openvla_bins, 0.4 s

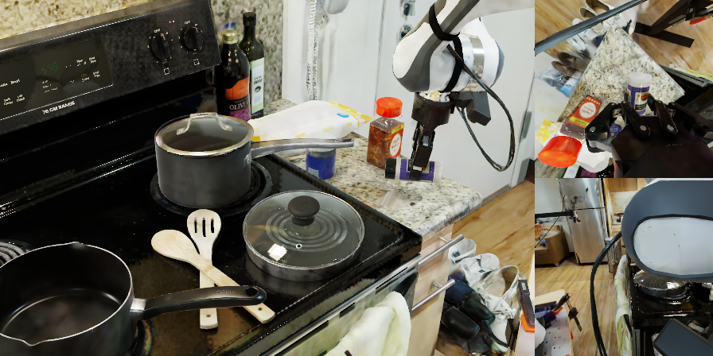R 293 -20 1455, -12 83 54, -18 52 -84, 45. Camera 821, 1 -85 -53

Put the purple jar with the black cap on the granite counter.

128 143 137 128 128 128 15
